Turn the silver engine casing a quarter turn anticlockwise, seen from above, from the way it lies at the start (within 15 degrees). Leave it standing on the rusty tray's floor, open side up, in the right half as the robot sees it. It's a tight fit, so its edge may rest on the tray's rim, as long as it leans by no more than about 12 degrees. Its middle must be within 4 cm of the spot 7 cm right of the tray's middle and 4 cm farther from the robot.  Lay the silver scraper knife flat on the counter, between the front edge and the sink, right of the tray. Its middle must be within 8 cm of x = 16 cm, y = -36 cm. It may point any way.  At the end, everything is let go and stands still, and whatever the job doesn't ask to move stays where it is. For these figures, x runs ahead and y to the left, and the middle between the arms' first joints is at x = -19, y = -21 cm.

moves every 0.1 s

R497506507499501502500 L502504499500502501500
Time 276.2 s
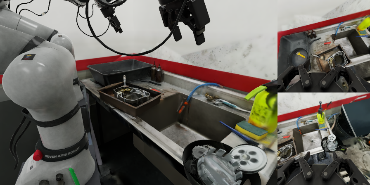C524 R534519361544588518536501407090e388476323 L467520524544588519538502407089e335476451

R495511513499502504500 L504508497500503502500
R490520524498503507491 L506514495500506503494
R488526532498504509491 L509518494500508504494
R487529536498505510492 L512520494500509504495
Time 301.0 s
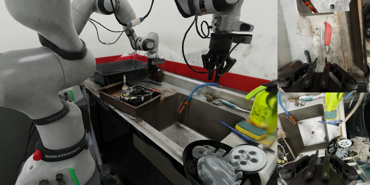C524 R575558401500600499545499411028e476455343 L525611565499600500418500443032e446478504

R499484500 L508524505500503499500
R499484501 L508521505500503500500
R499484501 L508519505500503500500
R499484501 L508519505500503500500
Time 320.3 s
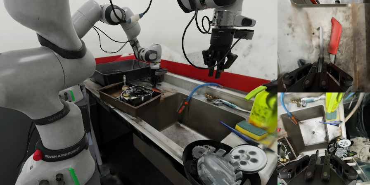C524 R574554401500600500546500411028e473454345 L531631562499600500421499439011e454492509

L503500500
L503500500
L503500500
L503497500
L503494500
L503491500
L503487500
L503484500
L503481500
L503481500
L502482499
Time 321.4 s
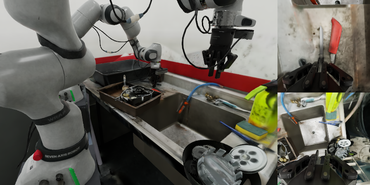C524 R574554401500600500546500411028e473454345 L531629563499600500421499439011e454492509

L502484499
L501486499
L501487499
L501488499
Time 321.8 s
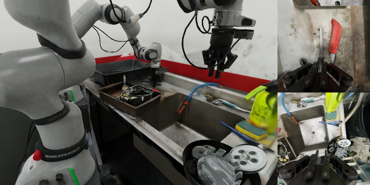C524 R574554401500600500546500411028e473454345 L531629563499600500421499439011e454491509

L501489498
L500491498
L499496498
L498500499
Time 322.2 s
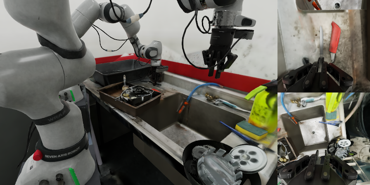C524 R574554401500600500546500411028e473454345 L532625563500600499421500439011e453489508

L497502499
L497503499
hold
hold
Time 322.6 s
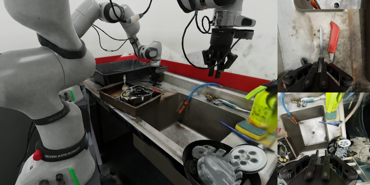C524 R574554401500600500546500411028e473454345 L531626562499600499421499439011e453489508

L502499502
L502499502
L502499502
L501500501
L501500501
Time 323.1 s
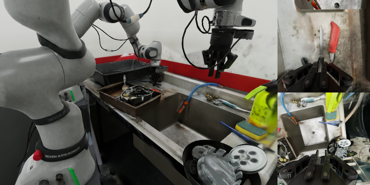C524 R574554401500600500546500411028e473454345 L531626562500600499421499439011e453489508

hold
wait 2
L500492500
L500483500
L500463500
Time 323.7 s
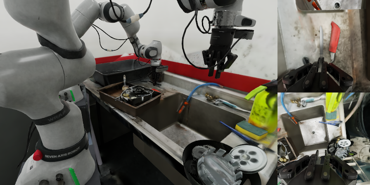C524 R574554401500600500546500411028e473454345 L532625563500600500420500439011e452489508

L498446499
L495431493
L492423487
L488431469
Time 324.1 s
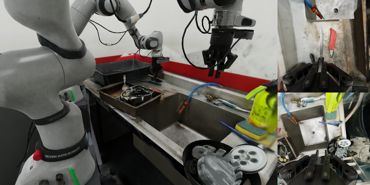C524 R574554401500600500546500411028e473454345 L534605562501600500420501440011e446479505

L486442452
L485466443
L484484441
L484495445
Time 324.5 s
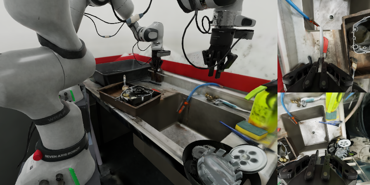C524 R574554401500600500546500411028e473454345 L531593546500600500420500440011e439468497

L488500463
L491501466
L492500465
L493499459
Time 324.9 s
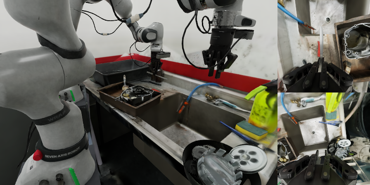C524 R574554401500600500546500411028e473454345 L528594534499600499420499440011e436465493

L494498467
L494497465
L493497464
L493497459
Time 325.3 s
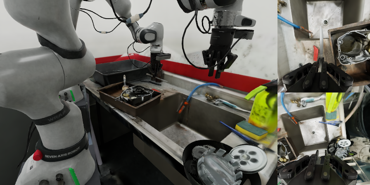C524 R574554401500600500546500411028e473454345 L527594523499600499420499440011e434463489

L494497467
L494497465
L494497464
L493497459
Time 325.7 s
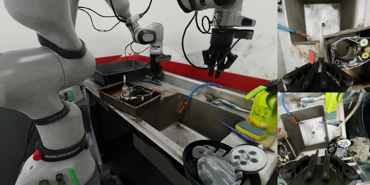C524 R574554401500600500546500411028e473454345 L525594513499600499420499440011e431461486

L495497468
L495496467
L495496465
L494497460
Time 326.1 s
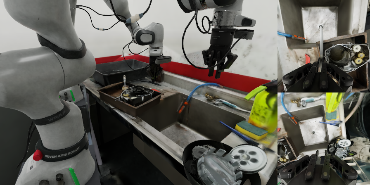C524 R574554401500600500546500411028e473454345 L524594501499600499420499440011e429459483

L496497468
L496497466
L496496465
L495496460
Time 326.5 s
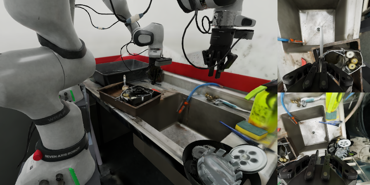C524 R574554401500600500546500411028e473454345 L522595488499600499420499440011e427458479

L496496468
L496496467
L496497465
L496497460
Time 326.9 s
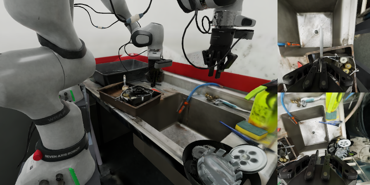C524 R574554401500600500546500411028e473454345 L520595478499600500420499440011e426457477

L497497468
L497497466
L497497465
L497497460
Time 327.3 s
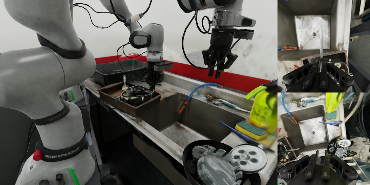C524 R574554401500600500546500411028e473454345 L519595465499600500420499440011e425457474

L498496468
L498496466
L498496465
L497497460
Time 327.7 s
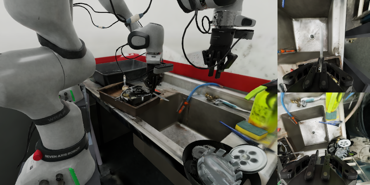C524 R574554401500600500546500411028e473454345 L517595453499600500420499440011e425457471

L498497468
L498497466
L499498464
L499498458
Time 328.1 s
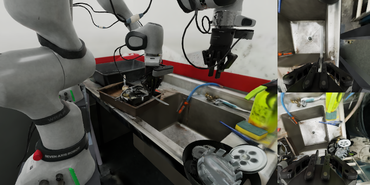C524 R574554401500600500546500411028e473454345 L515595442499600500420499440011e425457469

L501498466
L502500464
L504503462
L505505457
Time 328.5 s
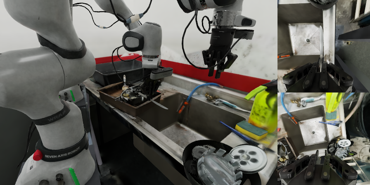C524 R574554401500600500546500411028e473454345 L512595433500600500420500441011e424457466

L507506464
L508516465
L509526466
L509534463
